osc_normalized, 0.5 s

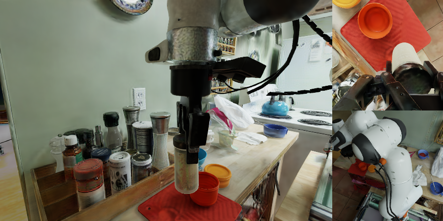R 256 528 160, 0 0 -100, -82 58 0, 50. Camera 63 758 303, 74 -65 -19, -66 -75 1

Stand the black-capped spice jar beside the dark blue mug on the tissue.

[-0.001, 0.002, -0.001, 0.000, 0.000, 0.000, 0.79]
